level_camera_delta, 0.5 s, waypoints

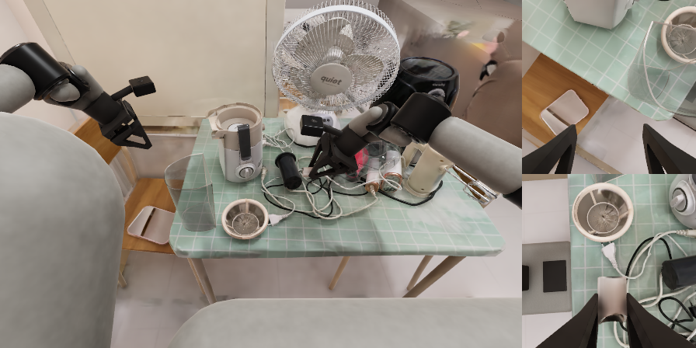R 121 420 417, -56 83 3, 5 0 100, 21. L -277 377 481, 38 89 23, 54 -2 -84, 53. Base. Camera 632, 0 72 70, 100 0 0

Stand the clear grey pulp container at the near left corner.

R428491506501485498479 L466494497500500500504
